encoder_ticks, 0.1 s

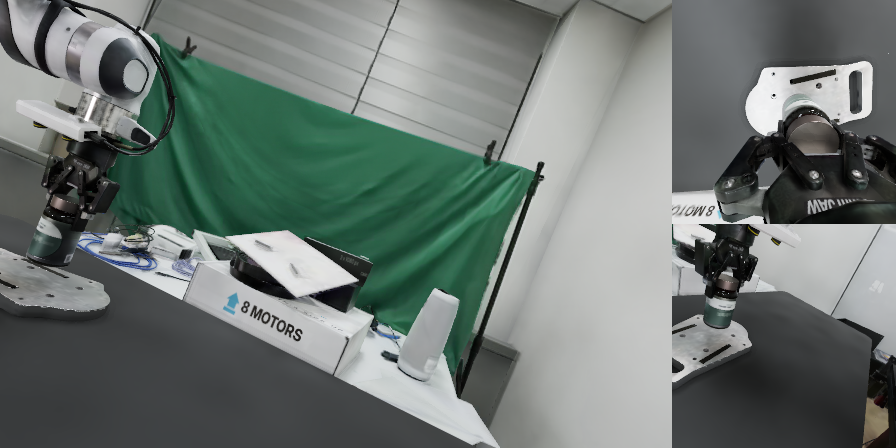R joints 13 38 5 -98 -3 135 22, 641 205 139, -1 1 -100, 5 100 1, 63. Camera 82 -362 327, 98 21 -2, 20 -90 38
2193,2477,2110,936,2008,3589,2295,63

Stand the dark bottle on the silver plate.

2195,2503,2110,963,1998,3593,2300,24
